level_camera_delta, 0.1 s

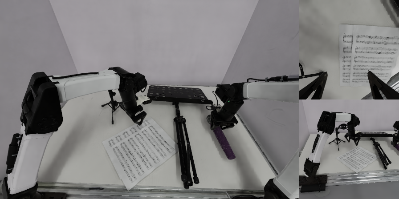R 348 534 398, -6 100 1, -100 -6 3, 41. L -67 489 425, 12 99 6, 62 -3 -78, 93. Camera 591, 1 66 75, 100 -2 0

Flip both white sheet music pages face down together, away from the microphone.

R513517495499499493459 L474520489491503515501
